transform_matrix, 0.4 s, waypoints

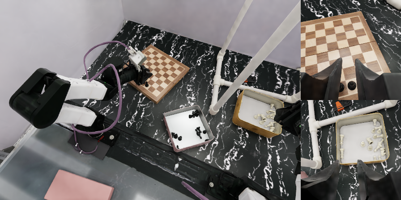R 269 -321 236, 90 -1 -43, -8 -98 -16, 30. L 323 196 118, 85 -51 -17, -52 -86 -2, 21. Camera -120 -10 712, 45 20 -87, 42 -91 1
right matrix: 0.418 -0.085 0.905 0.269 -0.182 -0.983 -0.008 -0.321 0.890 -0.162 -0.426 0.236; gripper: 0.030
left matrix: 0.133 -0.516 0.846 0.323 -0.102 -0.856 -0.506 0.196 0.986 -0.020 -0.166 0.118; gripper: 0.021

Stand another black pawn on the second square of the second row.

right matrix: 0.417 -0.085 0.905 0.269 -0.183 -0.983 -0.008 -0.321 0.890 -0.162 -0.425 0.237; gripper: 0.029
left matrix: 0.295 -0.621 0.726 0.263 -0.272 -0.783 -0.559 0.050 0.916 -0.033 -0.400 0.117; gripper: 0.022
